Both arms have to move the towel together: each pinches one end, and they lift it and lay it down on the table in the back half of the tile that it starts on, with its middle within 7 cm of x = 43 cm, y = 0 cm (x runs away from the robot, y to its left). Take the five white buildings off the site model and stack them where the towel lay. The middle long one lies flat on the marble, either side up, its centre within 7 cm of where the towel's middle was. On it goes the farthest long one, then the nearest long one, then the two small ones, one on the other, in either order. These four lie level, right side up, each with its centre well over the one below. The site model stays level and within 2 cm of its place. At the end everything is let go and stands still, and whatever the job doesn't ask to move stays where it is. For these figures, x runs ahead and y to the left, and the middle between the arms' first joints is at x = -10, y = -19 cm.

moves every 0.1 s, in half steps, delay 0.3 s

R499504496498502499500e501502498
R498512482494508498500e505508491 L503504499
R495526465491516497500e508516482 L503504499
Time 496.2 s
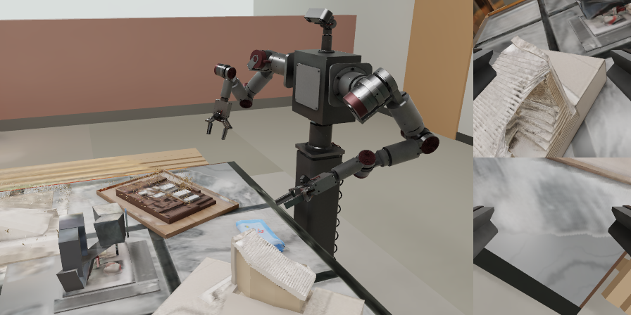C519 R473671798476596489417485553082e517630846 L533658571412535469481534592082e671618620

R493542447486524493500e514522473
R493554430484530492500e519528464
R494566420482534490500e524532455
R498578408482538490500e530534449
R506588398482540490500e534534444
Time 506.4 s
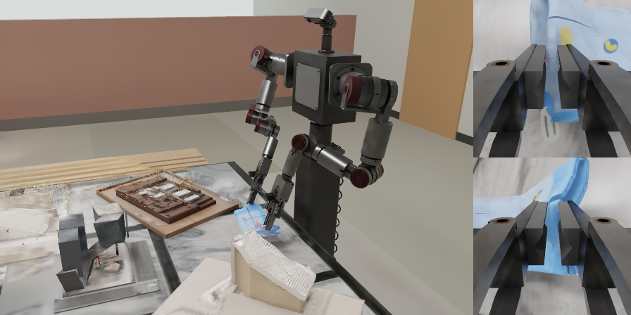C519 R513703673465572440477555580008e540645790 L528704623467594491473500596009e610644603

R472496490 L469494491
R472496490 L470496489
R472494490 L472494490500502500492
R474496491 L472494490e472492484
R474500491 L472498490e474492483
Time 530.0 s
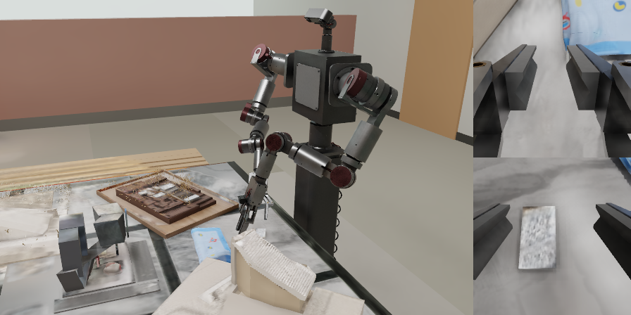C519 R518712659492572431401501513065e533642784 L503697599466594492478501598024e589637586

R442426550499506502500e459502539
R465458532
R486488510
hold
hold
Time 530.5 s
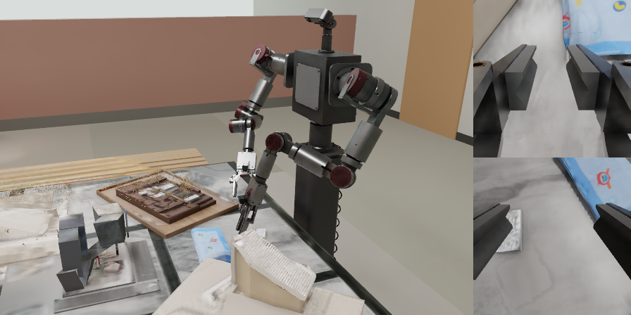C519 R505695670487571431402500518065e526644794 L503697599466594492478501598024e589637586

R483512511503502499500e494500506
R432542542504508495500e481500525
R366574587505518491500e465498551
R300592636506530489500e453494575
R251590684505542491500e447488590
R338550625502530494500e467490558
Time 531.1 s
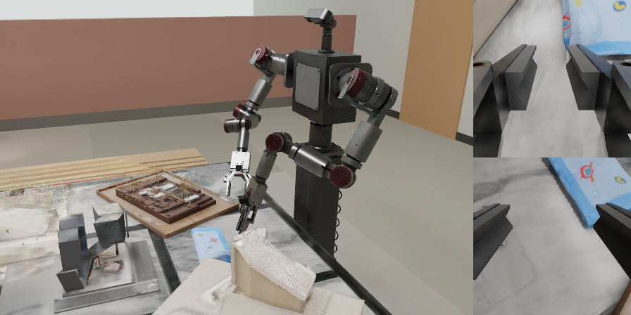C519 R492702678486573433403502523064e522643799 L503697599466594492478501598024e589637586

R328534646500534500500e468486561
R271524706498544506500e462476580
R334516660501534504500e473482558
R357498654500532506500e478482550
R349488672500534511500e480478552
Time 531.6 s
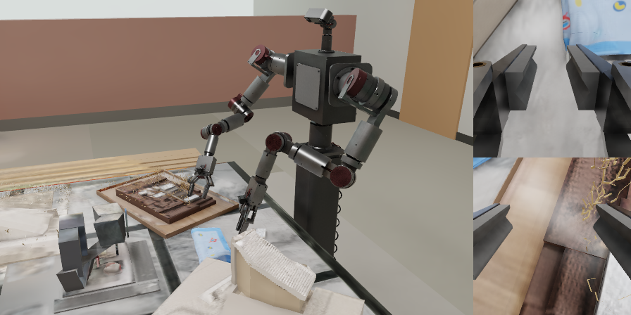C519 R439716720468574441415504552065e513640816 L503697599466594492478501598024e589637586

R377488652501530509500e482480545
R452494564501512503500e492492518
R489500513
R500500500
hold
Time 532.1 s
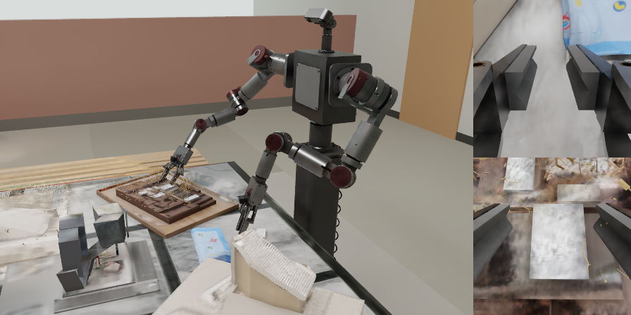C519 R411714752451572451429500570065e508636827 L503697599466594492478501598024e589637586

hold
hold
R500504500
R500510500
R500512500
R501510498
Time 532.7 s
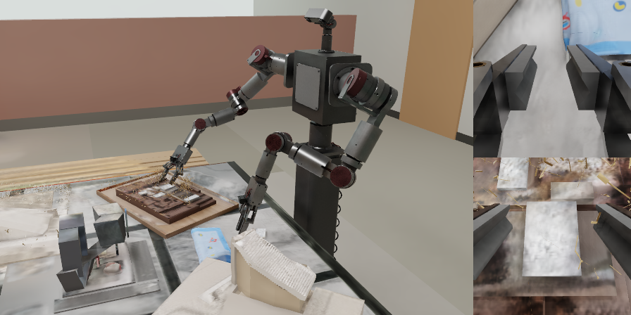C519 R411715752451572451429500570065e508636828 L503697599466594492478501598024e589637586

R501508498
R501506498
R501506498
R500506500499498502500
R502506501
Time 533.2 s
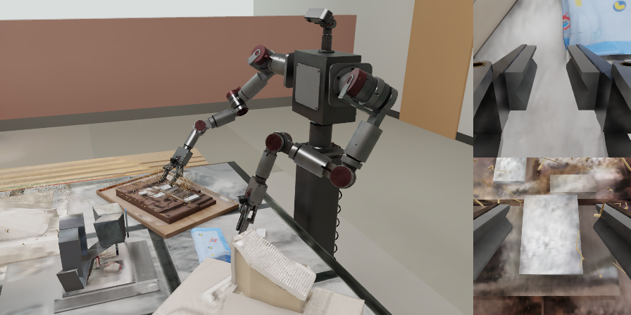C519 R411717753451572451429500570065e508636826 L503697599466594492478501598024e589637586

R502506501
R501504498
R501504498
R501504498
R500506500
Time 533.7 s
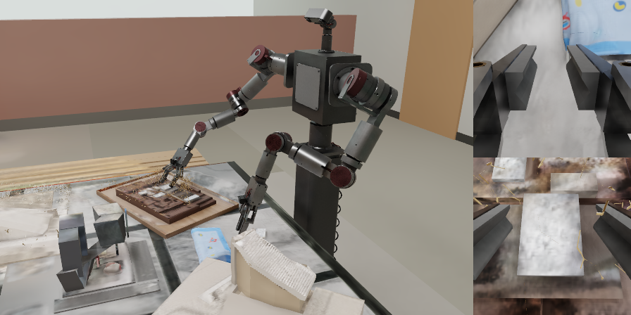C519 R411719752451572450428499570065e508636826 L503697599466594492478501598024e589637586

R500506500
R503504499
R501504498
R500504500
R502506501
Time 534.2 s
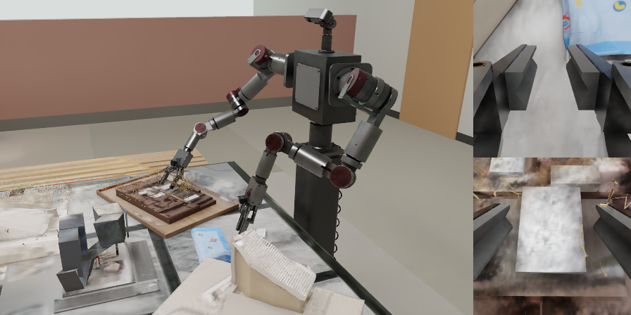C519 R411720752451572450428499570065e508637825 L503697599466594492478501598024e589637586

hold
hold
hold
hold
R500500500498500499471
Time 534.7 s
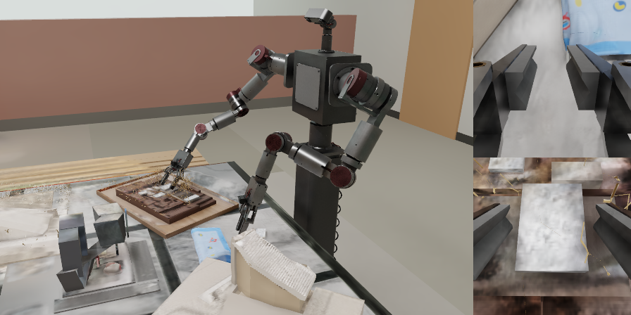C519 R411721753451572450428499570065e508637825 L503697599466594492478501598024e589637586

R500500500498500499471
R498498499500500500481
R500500500500500500488
R500500500500500500488
R500500500500500500488
R502500501
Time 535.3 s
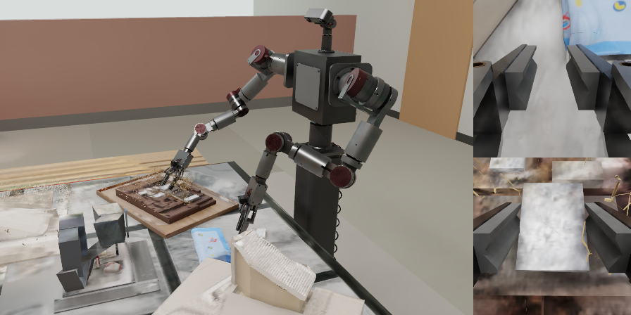C519 R411721752451572450428500570049e508637825 L503697599466594492478501598024e589637586

R506500502
R506500502
R507500505
R505498504
R504496501
R502488501
R500482500
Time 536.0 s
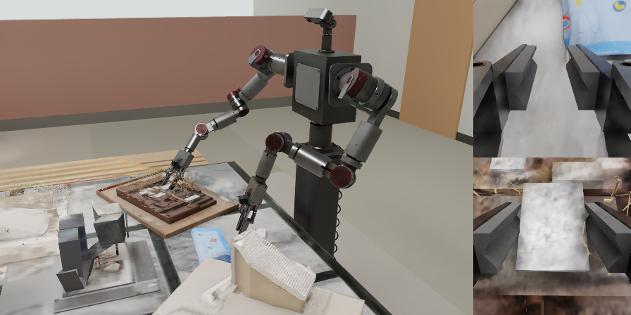C519 R412721752451571450428500570049e509637826 L503697599466594492478501598024e589637586

R514454490
R527430478500498500490
R540422470503492503490
R549422464504492501490
R552424459504492501490
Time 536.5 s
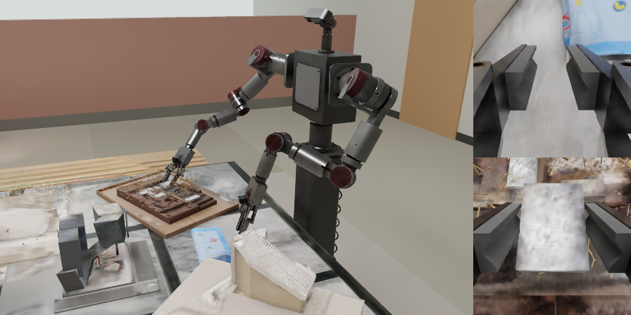C519 R415711749452571449428502570049e510636829 L503697599466594492478501598024e589637586

R552422459501494503490
R554420455501494503490
R553422457502494501490
R530456474
R505484491
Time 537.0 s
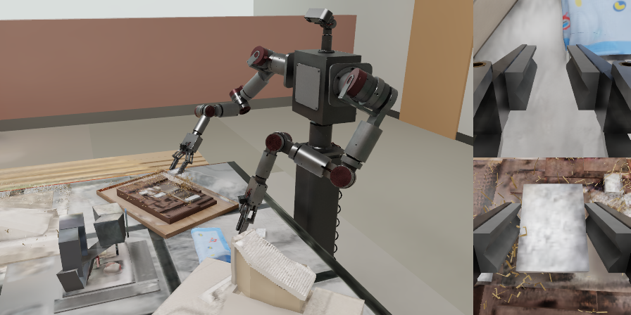C519 R429691739454572448425500566049e511636833 L503697599466594492478501598024e589637586

R500500500
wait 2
R505506491e503502497
R519528464497496497490e507510479
R540556427496492492490e515520452
R565578392495488490490e523528428
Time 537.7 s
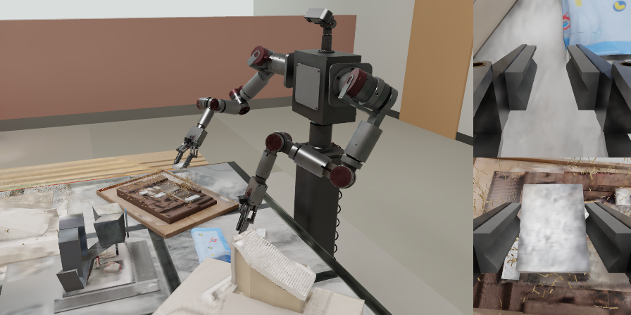C519 R433685735455572447424500565049e511637829 L503697599466594492478501598024e589637586

R596588360493484489490e530530409
R629596336496480488490e539526395
R660592321497474490490e545520384
R685580317498468495490e552512381
R702564323498464499490e558502383
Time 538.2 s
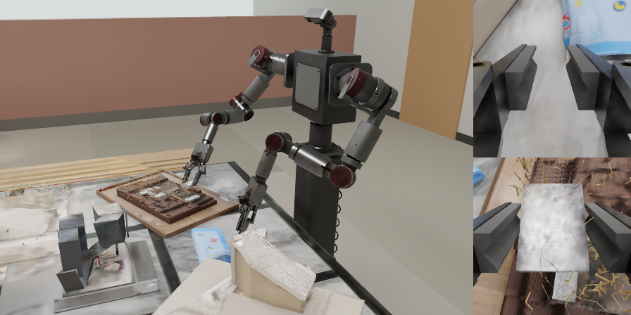C519 R451706708467574441417508555049e517641813 L503697599466594492478501598024e589637586

R710546336499462504490e560492388
R705528356499462508490e561484398
R688514381499466510490e558480412
R659502407497470509490e552478431
R620494436497476509490e539482450
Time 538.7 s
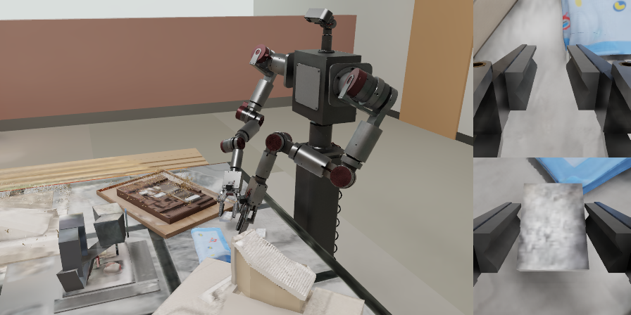C519 R500723667486574434404506527049e530642787 L503697599466594492478501598024e589637586

R572494464498486506490e523488470
R529496485499494502490e509494486
R506498494
hold
hold
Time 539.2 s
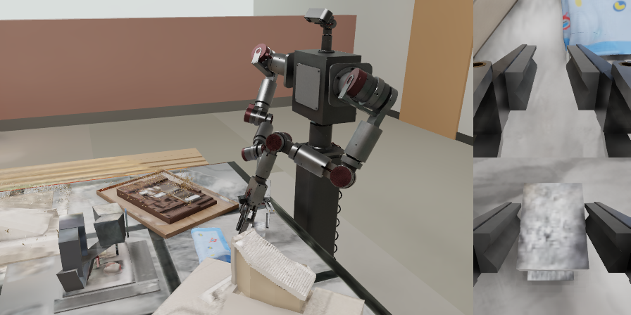C519 R525723652493572431400500510049e539639775 L503697599466594492478501598024e589637586

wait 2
R500504500
R500508500
R500510500
R500508500
R500508500
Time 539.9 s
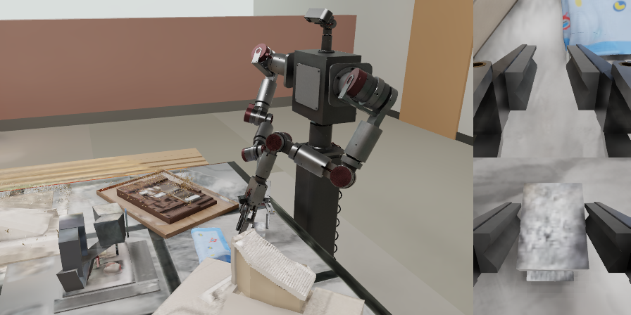C519 R525724652493572431401500510049e539638774 L503697599466594492478501598024e589637586

R500506500
R500506500
R500506500
R502506501
R501504498
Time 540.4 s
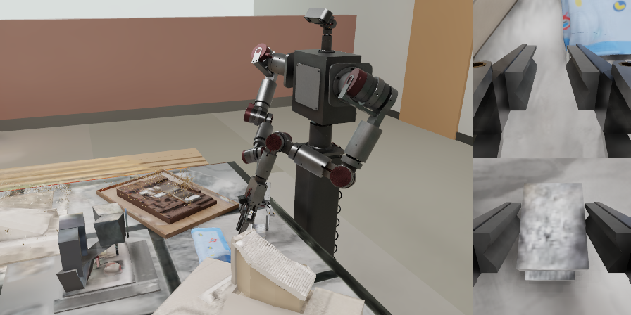C519 R525726652493572431401500510049e538638773 L503697599466594492478501598024e589637586

R501504498e486500497
R500504500e485500499
R497504501
R498504499
R498506499
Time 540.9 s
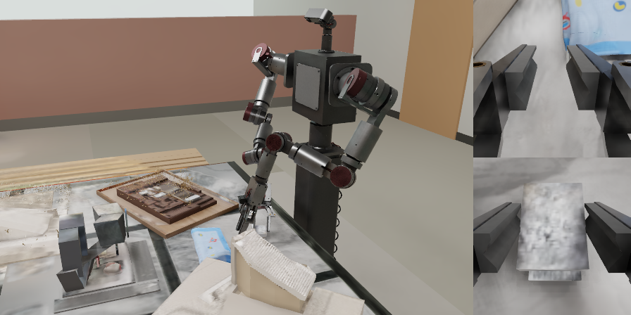C519 R526727652494572431400501510049e537637772 L503697599466594492478501598024e589637586

R500504500
R500504500
R500504500
hold
hold
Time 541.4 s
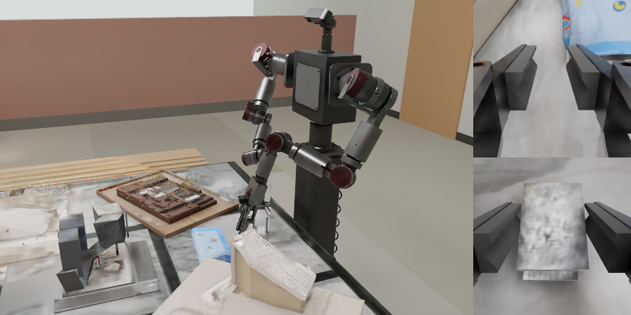C519 R525729652493572431400500510049e537637772 L503697599466594492478501598024e589637586

hold
hold
R500500500500500500515
R500500500500500500515
R500500500500500500512
hold
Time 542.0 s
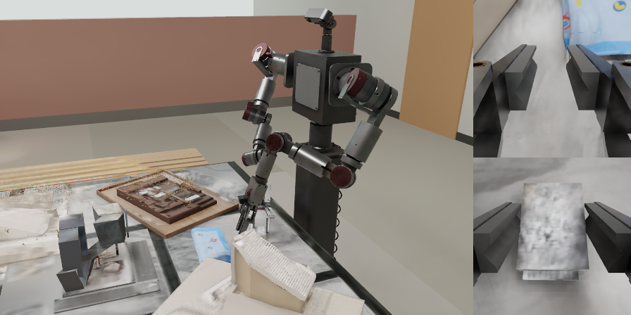C519 R525729652493572431401500510051e537637772 L503697599466594492478501598024e589637586

hold
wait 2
R500486500
R500470500
R485446514501500503500
R470428530501504503500
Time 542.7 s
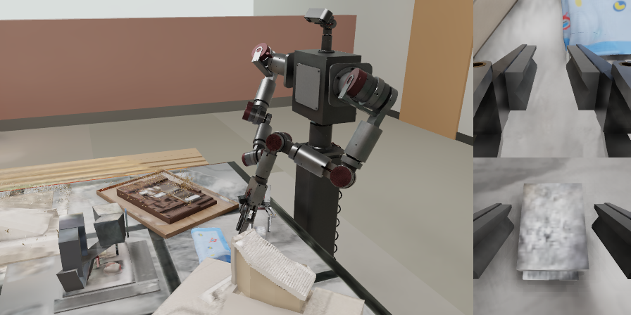C519 R525728652493572431401501510062e537638773 L503697599466594492478501598024e589637586

R452424547501506503500
R445424555502508501500
R462458536e477510534
R487490514e483504513
R497502503
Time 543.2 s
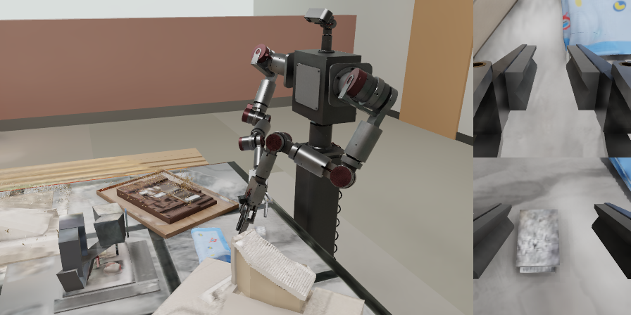C519 R518709659491572431401500514062e536642782 L503697599466594492478501598024e589637586

hold
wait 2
R469506517499508497500e497504514
R389524569498530493500e494512549
R294544646499554491500e490518590
R232554726502568494500e489516621
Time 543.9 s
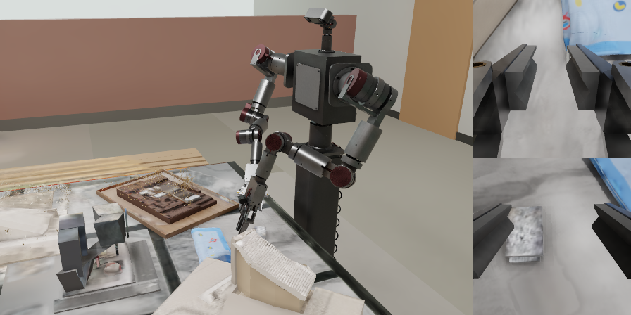C519 R514708661489572432401500517062e533643789 L503697599466594492478501598024e589637586

R332538660505542498500e494508578
R341526677506540502500e496502579
R314506710504548508500e496498592
R349506691506538508500e498494580
R441502585502514505500e500496536
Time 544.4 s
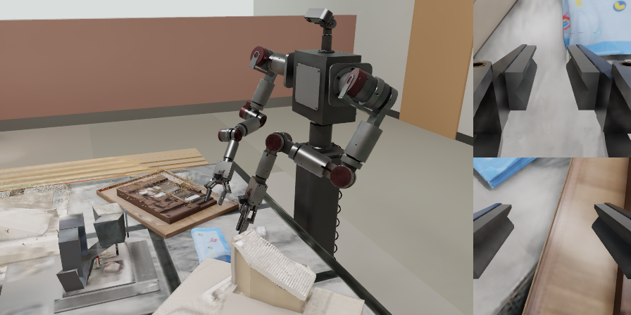C519 R465714700463572441418504556063e531646807 L503697599466594492478501598024e589637586

R489502519
hold
hold
hold
R502506501500502500481
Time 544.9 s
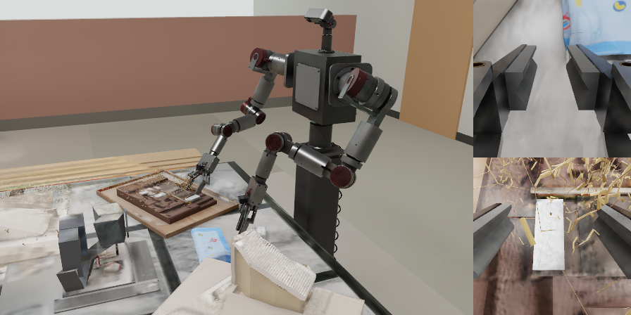C519 R446716725451572450428500570063e531645817 L503697599466594492478501598024e589637586

R502510501501502498481
R501510498501500498487
R499508497
R501508498
R501508498
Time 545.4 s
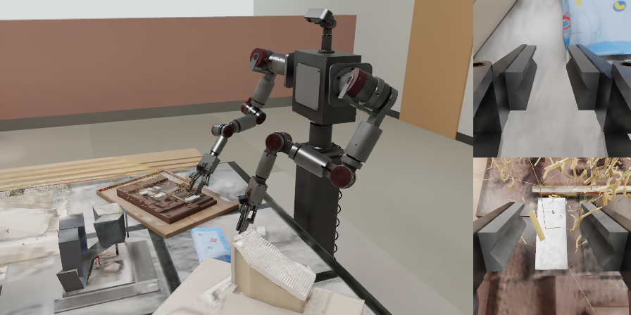C519 R446717725451572451429500570044e531645817 L503697599466594492478501598024e589637586

R501506498
R501506498
R501506498
R501504498
R500504500
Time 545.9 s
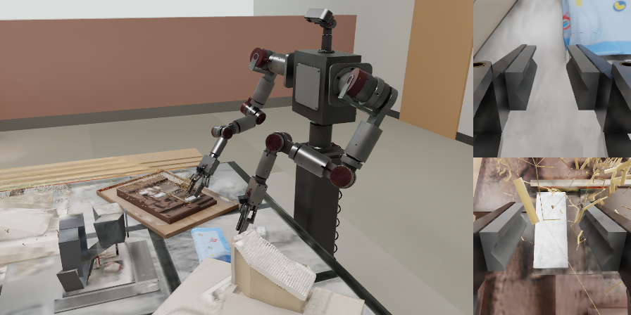C519 R446719724451572451429500570044e531645817 L503697599466594492478501598025e589637586

R500504500
R501504498
R501504498
R501506498
R501506498
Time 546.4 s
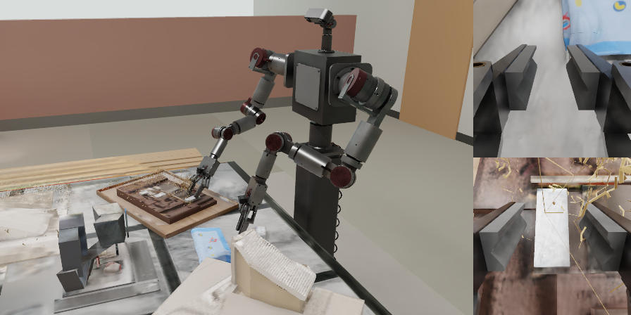C519 R446720724451572451429500570044e531645816 L503697599466594492478501598025e589637586

R498504499
R498504499
hold
hold
hold
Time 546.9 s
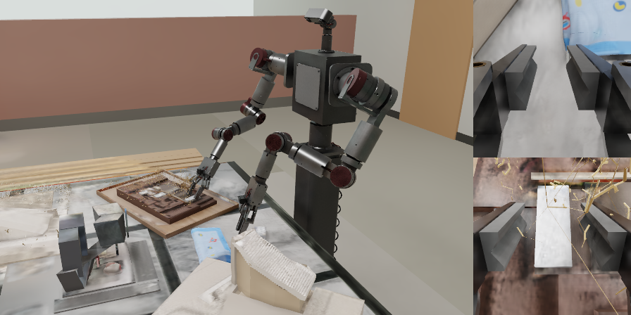C519 R446721724451572451429500570044e531645816 L503697599466594492478501598025e589637586

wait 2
R501500498500500500470
R500500500502500501470
R502502501500500500480
R502502501500500500488
R500500500500500500488
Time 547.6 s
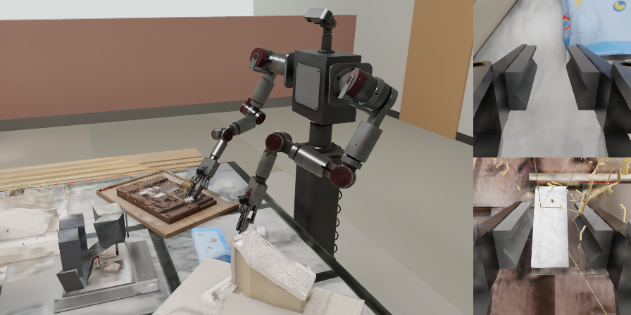C519 R446721723451572451429500570027e531645816 L503697599466594492478501598025e589637586

R500500500500500500488
R500498500
R500496500
R500488500
R502480501
R512456489
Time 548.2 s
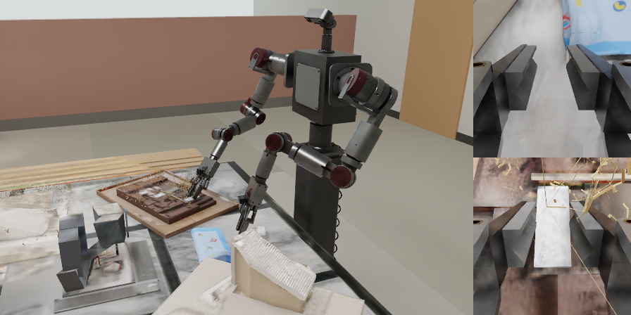C519 R446721723451572451429500570027e531645816 L503697599466594492478501598025e589637586

R524438479500498500490
R537432466500494500490
R544432460500492500490
R528458476
R507486492
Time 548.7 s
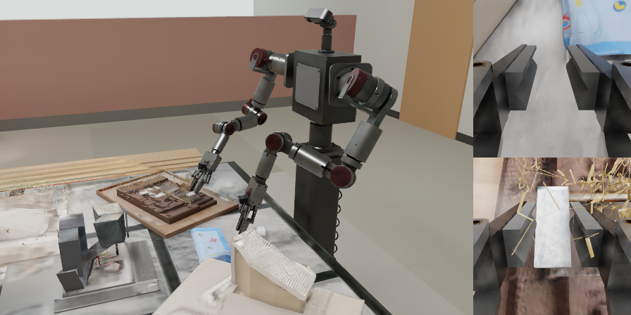C519 R451709720452572450427500569027e533646815 L503697599466594492478501598025e589637586

hold
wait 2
R509506486500498500490e503500492
R537520449499490497490e505502474
R577534402496480492490e506502453
R614538362494472492490e509500433
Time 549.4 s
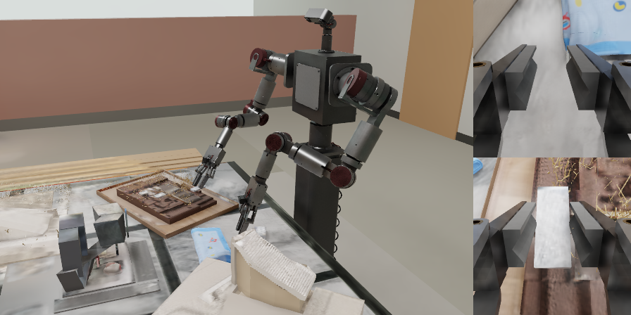C519 R455704716454572449426500567027e535646810 L503697599466594492478501598025e589637586

R644538336494464492490e511496419
R668532328496458494490e513490409
R677522333496458499490e513484407
R677514352497458503490e516480412
R664508377498460506490e517478421
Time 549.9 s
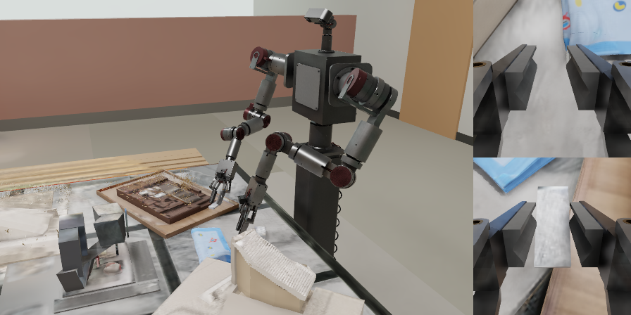C519 R485715683474573437410505544027e537645797 L503697599466594492478501598025e589637586

R637504406499466508490e517478434
R602500434499472508490e513480450
R561498460498484506490e509488469
R525496483e504494489
R506498496
